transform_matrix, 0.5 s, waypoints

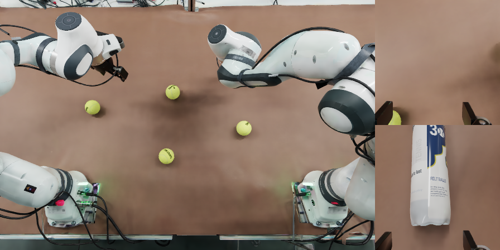R 511 -213 103, 15 -40 -90, -93 -36 1, 85. L 430 332 199, 10 -4 -99, -33 -94 0, 85. Camera -72 20 1047, 32 1 -95, 0 -100 -1
right matrix: 0.328 -0.933 0.145 0.511 -0.842 -0.359 -0.404 -0.213 0.429 0.010 -0.903 0.103; gripper: 0.085
left matrix: 0.940 -0.328 0.096 0.430 -0.326 -0.945 -0.038 0.332 0.103 0.004 -0.995 0.199; gripper: 0.085

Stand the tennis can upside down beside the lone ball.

right matrix: 0.328 -0.933 0.152 0.530 -0.843 -0.361 -0.399 -0.265 0.427 0.003 -0.904 0.030
left matrix: 0.940 -0.328 0.096 0.430 -0.326 -0.945 -0.037 0.332 0.103 0.003 -0.995 0.199
